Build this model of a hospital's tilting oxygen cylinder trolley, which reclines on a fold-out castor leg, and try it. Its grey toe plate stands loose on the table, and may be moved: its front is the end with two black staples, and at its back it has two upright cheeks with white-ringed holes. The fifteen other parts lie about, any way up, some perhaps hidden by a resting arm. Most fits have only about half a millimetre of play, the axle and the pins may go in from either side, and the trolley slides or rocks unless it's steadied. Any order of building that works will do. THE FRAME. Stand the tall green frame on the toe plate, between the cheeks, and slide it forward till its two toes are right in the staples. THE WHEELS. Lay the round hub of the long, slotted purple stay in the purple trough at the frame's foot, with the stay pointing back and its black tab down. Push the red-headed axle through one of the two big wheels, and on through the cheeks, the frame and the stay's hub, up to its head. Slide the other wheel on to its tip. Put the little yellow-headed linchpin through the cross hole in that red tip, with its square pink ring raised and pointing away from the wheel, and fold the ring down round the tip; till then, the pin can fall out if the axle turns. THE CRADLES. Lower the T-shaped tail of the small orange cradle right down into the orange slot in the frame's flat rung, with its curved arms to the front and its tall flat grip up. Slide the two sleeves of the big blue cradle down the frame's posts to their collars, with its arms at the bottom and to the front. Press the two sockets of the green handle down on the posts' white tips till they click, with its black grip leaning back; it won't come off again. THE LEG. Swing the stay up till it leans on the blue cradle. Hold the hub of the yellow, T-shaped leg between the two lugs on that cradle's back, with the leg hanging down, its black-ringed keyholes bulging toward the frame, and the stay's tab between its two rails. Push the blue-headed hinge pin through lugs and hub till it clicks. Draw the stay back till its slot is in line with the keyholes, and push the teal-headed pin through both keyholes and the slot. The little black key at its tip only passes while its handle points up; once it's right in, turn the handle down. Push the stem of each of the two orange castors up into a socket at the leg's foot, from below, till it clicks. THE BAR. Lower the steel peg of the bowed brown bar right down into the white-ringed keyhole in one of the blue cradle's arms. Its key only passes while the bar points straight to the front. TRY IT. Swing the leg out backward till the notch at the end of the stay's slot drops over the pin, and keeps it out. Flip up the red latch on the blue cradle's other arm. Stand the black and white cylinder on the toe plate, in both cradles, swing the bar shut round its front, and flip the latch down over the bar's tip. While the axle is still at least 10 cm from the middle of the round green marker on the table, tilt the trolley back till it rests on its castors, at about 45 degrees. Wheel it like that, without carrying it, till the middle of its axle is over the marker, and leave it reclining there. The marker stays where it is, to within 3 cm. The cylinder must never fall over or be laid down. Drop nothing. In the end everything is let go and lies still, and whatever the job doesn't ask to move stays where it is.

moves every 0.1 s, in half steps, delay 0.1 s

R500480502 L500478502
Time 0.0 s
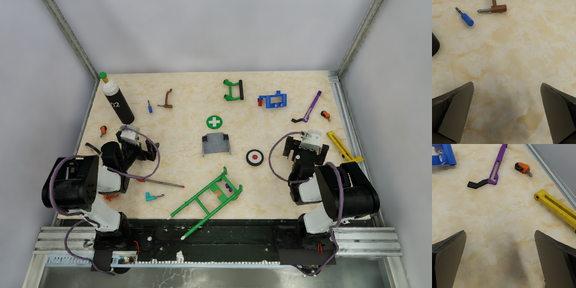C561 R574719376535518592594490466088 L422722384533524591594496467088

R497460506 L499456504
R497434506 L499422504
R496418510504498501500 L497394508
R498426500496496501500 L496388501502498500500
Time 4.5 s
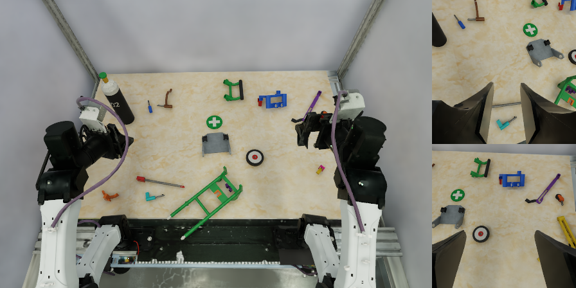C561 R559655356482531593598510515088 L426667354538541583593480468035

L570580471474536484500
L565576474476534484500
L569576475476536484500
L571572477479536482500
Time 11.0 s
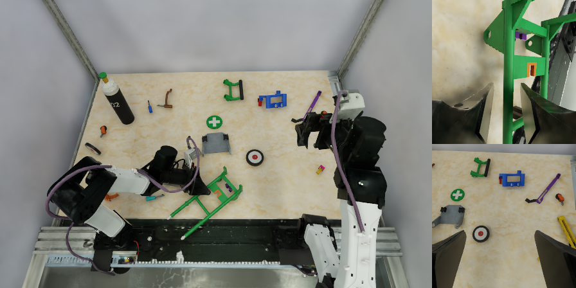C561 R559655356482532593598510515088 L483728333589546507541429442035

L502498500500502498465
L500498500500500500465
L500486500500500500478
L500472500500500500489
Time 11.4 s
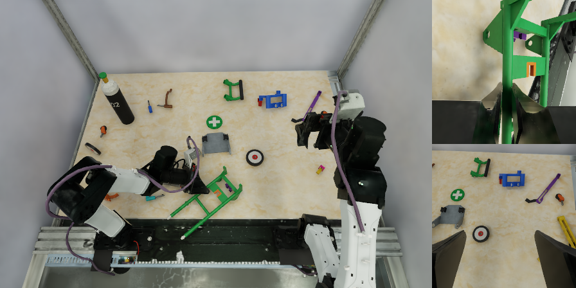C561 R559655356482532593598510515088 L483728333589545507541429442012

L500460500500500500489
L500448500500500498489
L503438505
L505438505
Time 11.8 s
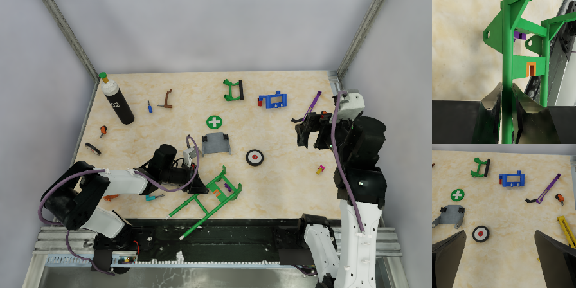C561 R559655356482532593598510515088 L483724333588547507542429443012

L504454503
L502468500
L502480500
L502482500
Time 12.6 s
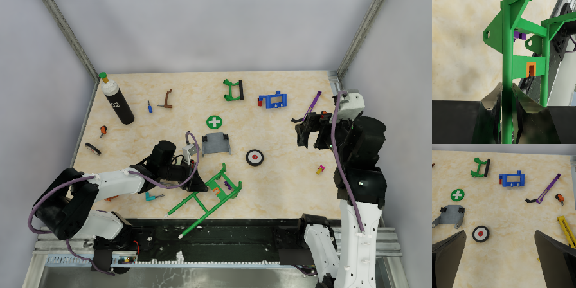C561 R559655356482532593598510515088 L483720333588547507542429443012

L504488501
L502496498
hold
hold
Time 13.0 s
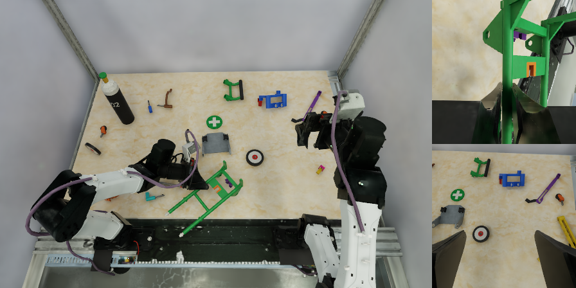C561 R559655356482532593598510515088 L483718334589546507541430442012

L496496510489492502490
L494490523479484507490
L492484535466476509490
L489482543458468511490
L483488542451464514490
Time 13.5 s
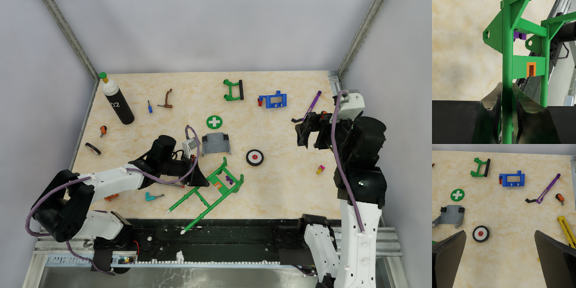C561 R559655356482532593598510515088 L484715337588547509544427448012

L478500535446464517490
L476506533442462519490
L476510533442462519490
L476508535442460521490
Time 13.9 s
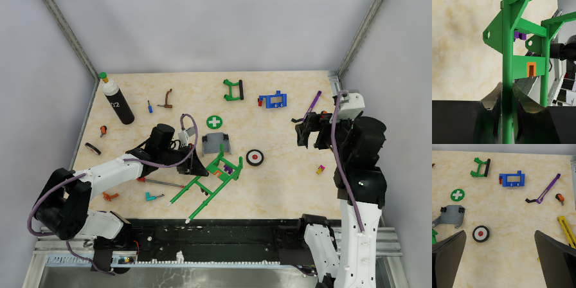C561 R559655356482532593598510515088 L483709344584552511553420473012

L476508535442460521490
L476506536444460521490
L476506535442460519490
R479500503501492496460 L474508532442460521490
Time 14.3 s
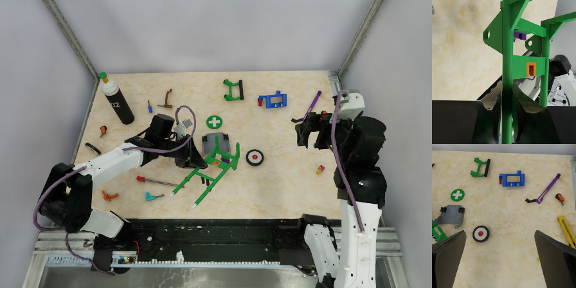C561 R559655356482532593598510515088 L482706349580558512559419496012

R458500507499484492460 L474508532442460521490
R433498511500472486460 L475508530442462521490
R416498514499464482483 L475508530442462519490
R443492513503476484488 L477514518455470517490
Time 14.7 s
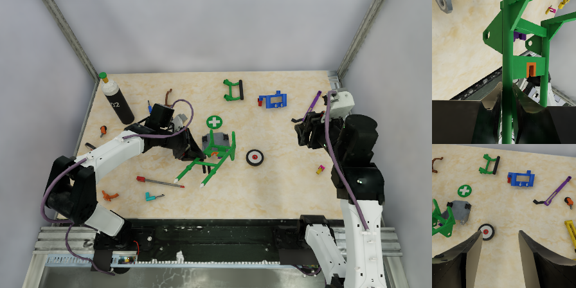C561 R552657357473534590596508525041 L480702355575565510562425523012

R443482513505476483500 L477516516455470517490
R439472514509474481500 L477514516455472517490
R439466510511474482500 L479512519459474515490
R431468511511470482500 L478510525459472517490
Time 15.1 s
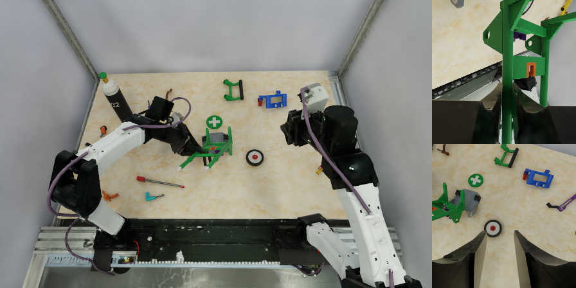C561 R539659359460540583590502543034 L479700359572570507561433543012

R431474513512470480500 L476510520455470517490
R438474510511472484500 L477512516459474515490
R429472510509470483500 L477514518457472517490
R427472512509468481500 L475514516455470517490
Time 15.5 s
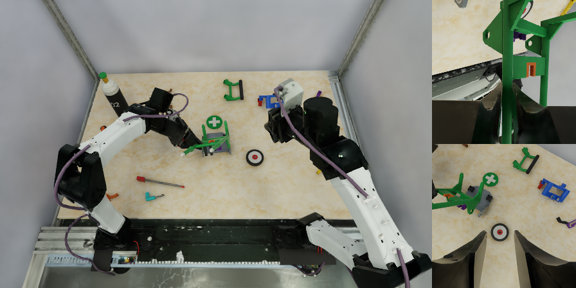C561 R529659361452543576583495556034 L478698363569573504558442558012

R434470509511470486500 L477514514457474517490
R428478508507466483500 L477512516455472517490
R426482506507464481500 L475512518452470518490
R431476503507466485500 L476514512457474517490
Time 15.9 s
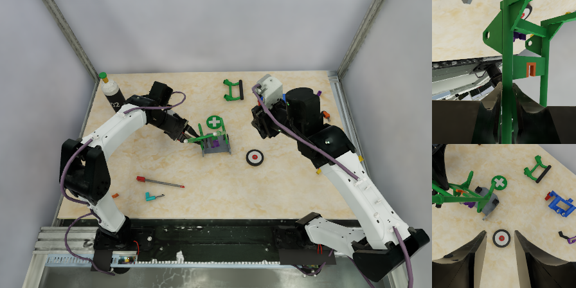C561 R518658364444546569573487567034 L477695367566575500553454571012

R423482499505462483500 L474514512457474517490
R424488495503460480500 L474516510455474517490
R430486492503464484500 L476516508459476515490
R432492493501464484500 L477522502467482515490
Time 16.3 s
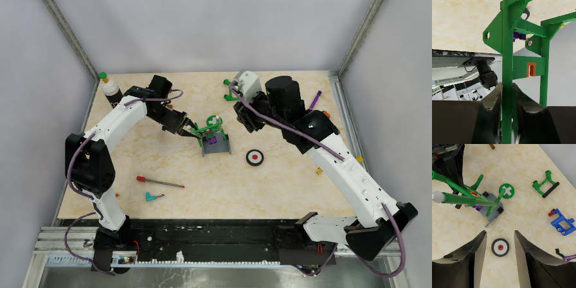C561 R507656367439549562562482576034 L477693370564577497547464581012

R443498488500468486500 L479526492474488512490
R447494489500470488500 L482526489480492511490
R451496488500472490500 L483524493482494509490
R464502488499478492500 L485524495484494510490
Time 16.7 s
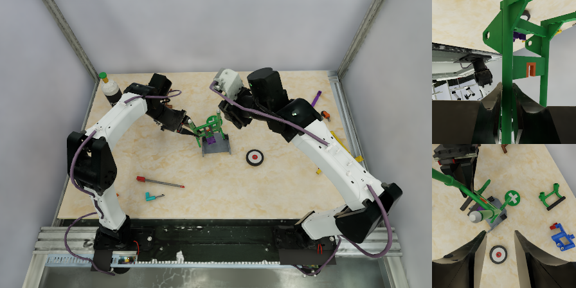C561 R498657369434554553550478584034 L476693370563578494545470584012

R472504487501482494500 L485524495486494510490
R478506486501486496500 L486524498488494508490
R480504488500488498500 L490516498491496507490
R479506492500490500500 L494510497495498503490
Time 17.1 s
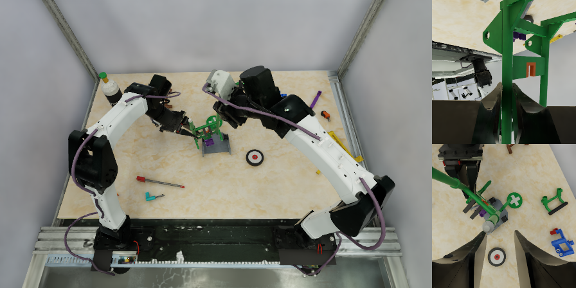C561 R496659369434555551546476586034 L474695370560579492543476587012

R477510494500490500500 L497506495
R477510494500490500500
R479508490500490500500
R482506489500490500500
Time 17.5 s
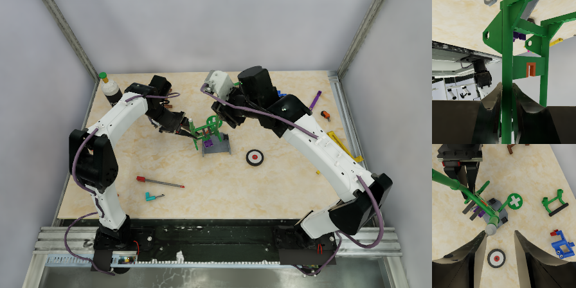C561 R495660370434555550546476586034 L474696370559580491543478587012

R484502487500490500500
R484500487500490500500
R484502487500490500500
R484502487500490500500
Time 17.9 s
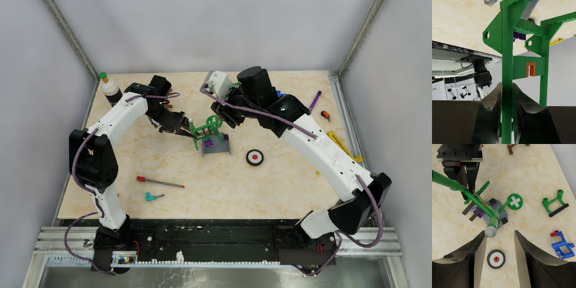C561 R494660370433555550545476586034 L474696370559580491543478587012

R488500488500492500500
R493500493
hold
L502496500
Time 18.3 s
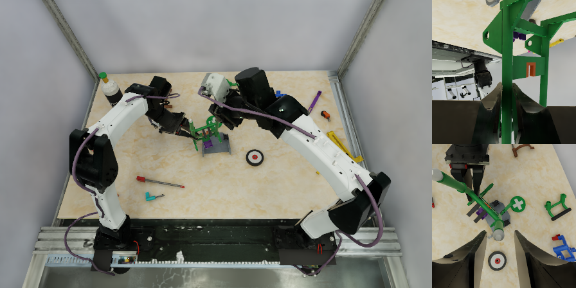C561 R493660369432555548542476588034 L474697369559580490543479588012

L502496502
L502496502
L502496502
R495514507498500502500 L502496502
R492526511 L502496502
R489532514495500503500 L502496500
R491532517 L502496500
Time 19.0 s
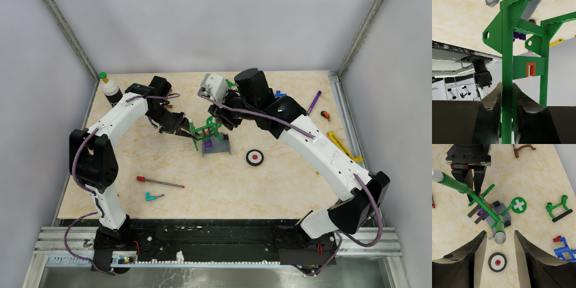C561 R492663369431556546541477588034 L474697370559580491543478588012

R491522517 L500496500
R493514517
R495510517501504504500 L500496500
R495510517
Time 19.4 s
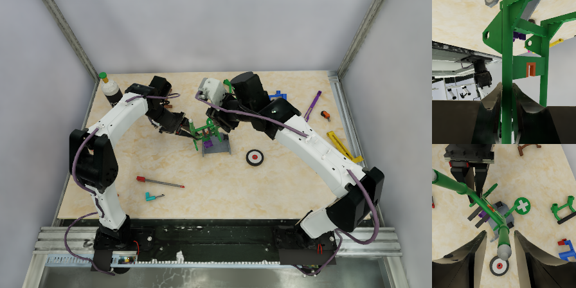C561 R490667370431556545540478589034 L474697370559580491543478588012

R495512515
R494514513
R496510512
R499506508
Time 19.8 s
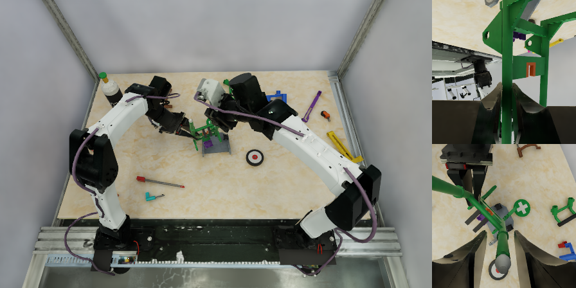C561 R489669372430556545540478589034 L474697370559580491543478588012

R501502506
R503500505
R503502505
R503502505
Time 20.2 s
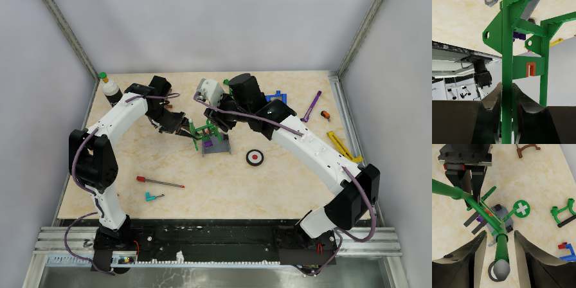C561 R488669372430555546540477589034 L474696370559580491543478587012

R504502503
R504500503
R504498503
R504498503
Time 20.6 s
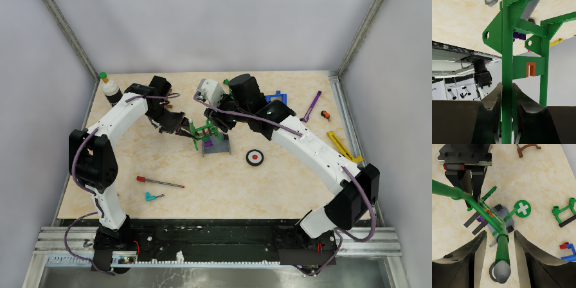C561 R488670372430555546541479589034 L474696370559580491543478587012

R504498503
R504498503
R504498503
R504498503
R504498503500500500466
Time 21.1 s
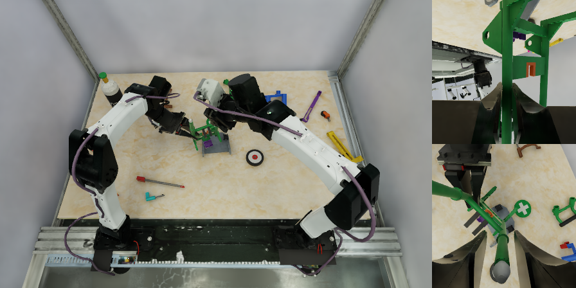C561 R488669372430555546541479588034 L474696370559580491543478587012

R502498502500500500466
R500498500500498500479
R498498498500498500490
R498498498500498500490
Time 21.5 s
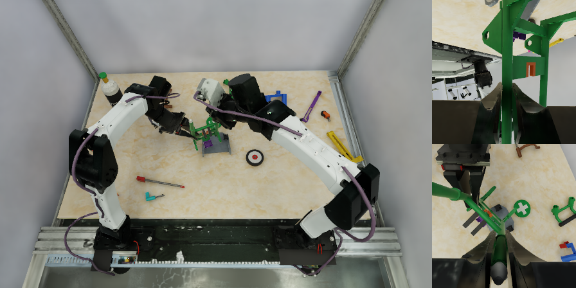C561 R488669372431555546542478588011 L474696370559580491543478587012

R498498498500498500489
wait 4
L502498500500500500523
L502498500500500500523
L500498500500500500521
R498494502
R495492503 L498508498
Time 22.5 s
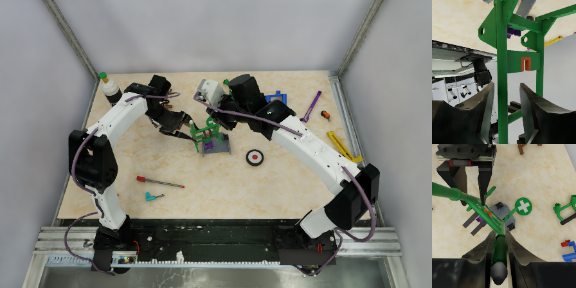C561 R489670372431557545541479589011 L474695370561579491543476587034

R495490503 L498508500
R495492503 L498508500
R497492504 L481496503
R497492504 L464486508
R497492504 L449476514
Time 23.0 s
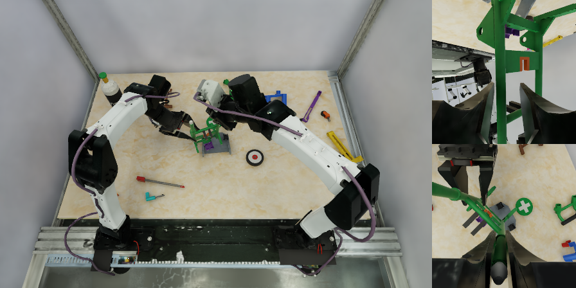C561 R489670371431557545541480589011 L473694370561579492542476587034

R497492504 L443472515
R497494504 L461486504
R498494502 L479500492496508501500
R500494502 L494516487494508501500
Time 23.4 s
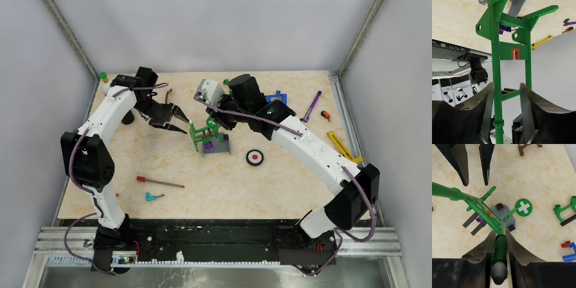C561 R488670372431556545541479589011 L466688374561579496540474588034

R500496502 L498518489494508501500
R500496502 L499518494494506501500
L499516494494506501500
L501516496494504501500
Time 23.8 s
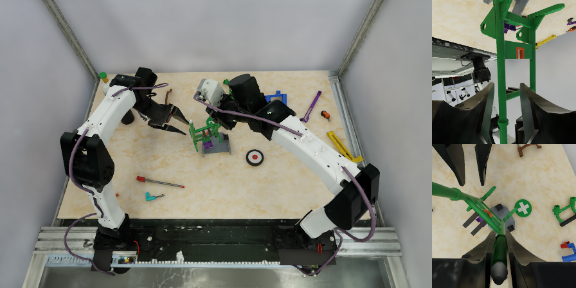C561 R488670372430555546541479589011 L466689372560580494542475587034

L500514500
L502510502
hold
hold
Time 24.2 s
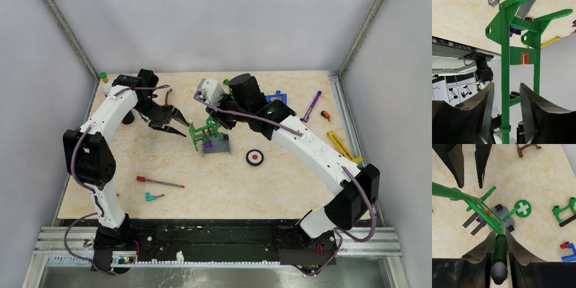C561 R488669372430555546541479589011 L466691372560580491544477587034

L500496502
hold
hold
hold
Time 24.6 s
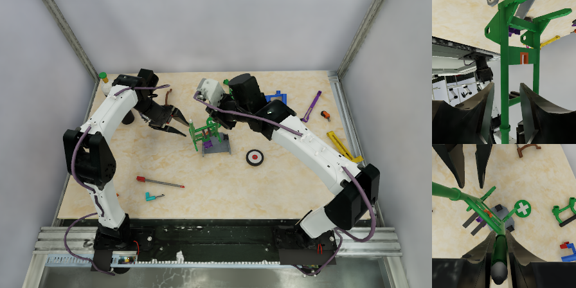C561 R488669372430555546541479589011 L466691372560580491544477587034

hold
R513498508490510498490 L490496498511504506500
R524496516480520497490 L480492497520508512500
R533500522468530495490 L468488495532512517500
R546514518459538493490 L456482495541514523500
R549542508453538490490 L453476492545514524500
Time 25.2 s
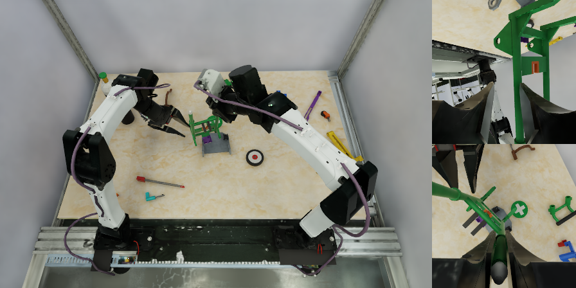C561 R490664377433556549549484586011 L464690372557582494548473583034

R551560500451538488490 L449478491544514526500
R544568493458532487490 L471506503535516520466
R536566490465526488490 L495534519528518517466
R528550489475518492490 L518560539524522514479
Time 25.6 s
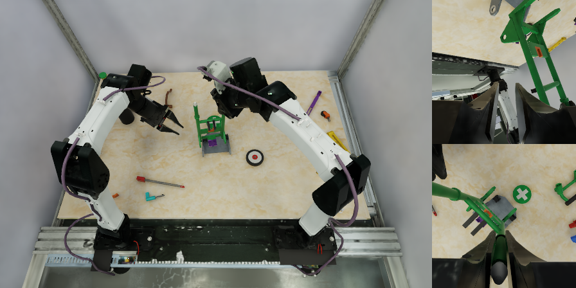C561 R494669379440565547559495581011 L460686371552585504555463575011

R522536488483514493490 L534578550524524512500
R520532489487510494490 L535576546520522512500
R516532487487508492490 L538574551523522508500
R516532487487508492490 L540568553527522509500
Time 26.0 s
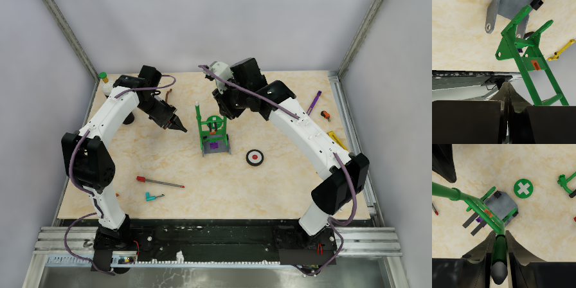C561 R495670379442566547561498579011 L465695376550587505564460565000

R516532487487508492490 L545570558529526507500
R516530488489506492490 L550576563529528507500
R512526490491504494490 L554572568533528508500
R507516493494502497490 L553564574536528506500
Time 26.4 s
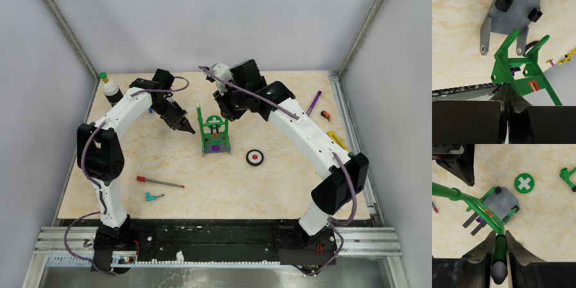C561 R496673378445569546563499577011 L471705381549587504571457556000

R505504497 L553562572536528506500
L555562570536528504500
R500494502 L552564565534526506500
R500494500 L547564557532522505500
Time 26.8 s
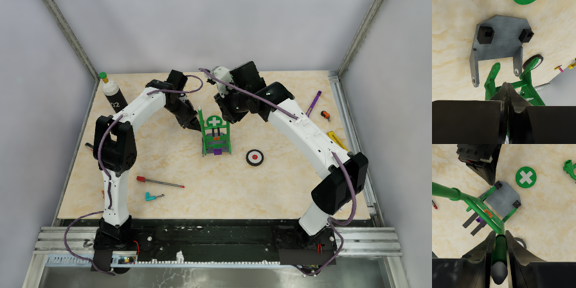C561 R497674377446571545564500577011 L478715389549587506578453542000

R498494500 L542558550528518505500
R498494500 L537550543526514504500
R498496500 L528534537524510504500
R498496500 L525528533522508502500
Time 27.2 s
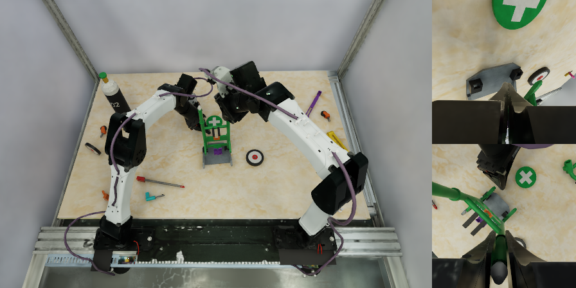C561 R497674377446571545564500577011 L484725393549587507582451531000

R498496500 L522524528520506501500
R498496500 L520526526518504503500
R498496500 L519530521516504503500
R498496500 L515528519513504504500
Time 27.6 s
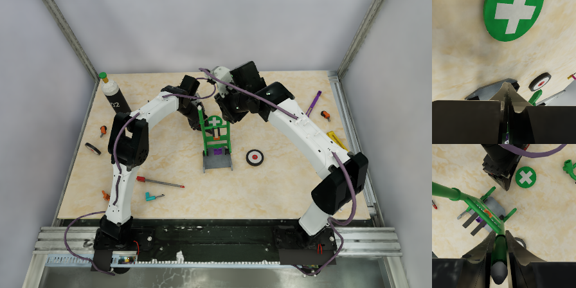C561 R497674377446571545564500577011 L485727395550586509582450528000

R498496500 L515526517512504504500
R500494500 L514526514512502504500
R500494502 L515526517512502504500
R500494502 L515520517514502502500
